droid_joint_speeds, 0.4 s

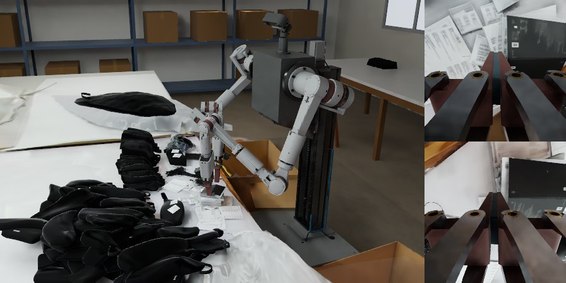R joints 144 -101 -143 -87 40 111 -78, 336 70 80, 11 17 -98, 54 82 21, 0. L joints -111 -89 128 -112 -34 123 -22, 409 174 76, -14 -21 -97, -54 -81 25, 0. Camera 946 1676 884, -32 -88 -34, -94 34 0

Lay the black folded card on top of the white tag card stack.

[0.12, -0.01, 0.21, -0.33, 0.14, 0.44, 0.13, 0.35, -0.27, -0.01, -0.22, -0.03, -0.25, 0.33, -0.07, 0.36]
